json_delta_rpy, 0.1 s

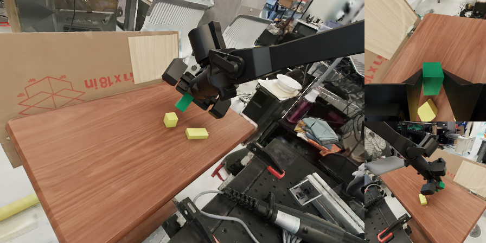R 585 -80 72, 56 -38 -73, -78 -55 -31, 25. Camera 313 308 367, 43 -64 -64, -64 -71 28

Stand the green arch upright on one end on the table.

{"arm": {"position": {"x": 1.7, "y": 0.9, "z": -0.3}, "rotation": {"roll": -1.6, "pitch": -0.8, "yaw": 1.2}, "grip": 0.00}}
